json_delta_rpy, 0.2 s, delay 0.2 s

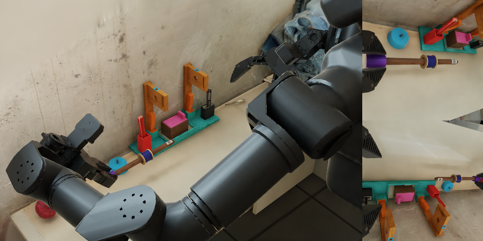R 380 -41 178, 46 50 -73, 84 0 54, 79. L 435 372 85, 18 -61 -77, -98 -1 -22, 23. Camera -318 775 904, 60 -51 -61, -65 -76 0

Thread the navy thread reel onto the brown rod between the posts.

{"right": {"position": {"x": -0.3, "y": 12.2, "z": 1.6}, "rotation": {"roll": -0.1, "pitch": -0.2, "yaw": -0.1}, "grip": 0.74}, "left": {"position": {"x": -3.7, "y": -13.8, "z": 6.2}, "rotation": {"roll": 0.1, "pitch": 0.0, "yaw": 0.0}, "grip": 0.02}}
